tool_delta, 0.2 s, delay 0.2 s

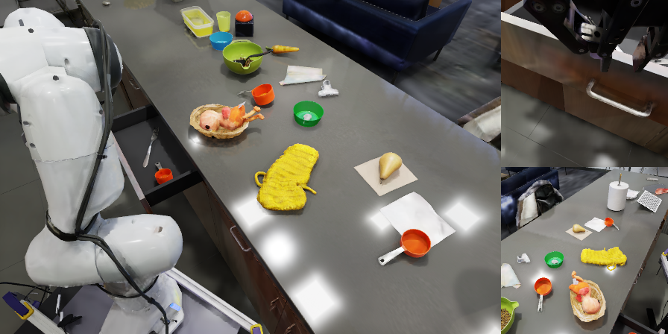R -543 788 704, 23 94 24, 84 -6 -55, 30. Camera 781, 0 78 63, 100 0 0

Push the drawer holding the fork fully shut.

R433494567490510542499
